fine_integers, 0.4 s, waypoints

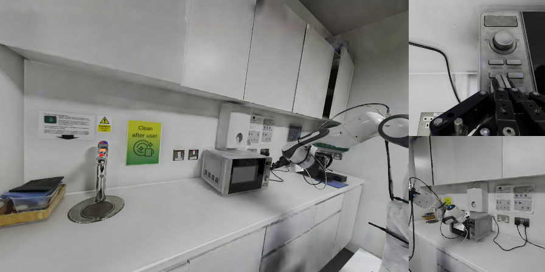R 636 -101 169, 70 -2 -71, 3 100 0, 0. Camera -21 912 461, 85 -51 -9, -50 -86 11
63572,-10108,16903,376,23601,-165,27

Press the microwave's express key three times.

63577,-10055,16849,377,23539,-95,37
